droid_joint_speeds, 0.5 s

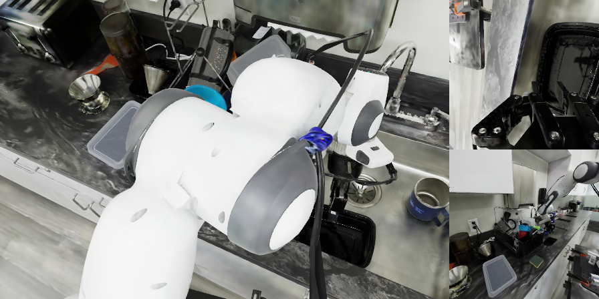R joints -26 36 -1 -105 -11 109 68, 424 -257 186, -54 6 -84, 84 5 -54, 30. Camera 50 -221 1046, 48 26 -83, 27 -95 -14

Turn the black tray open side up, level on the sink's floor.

[-0.25, -0.19, 0.23, -0.35, -0.15, 0.56, -1.27, 0.55]
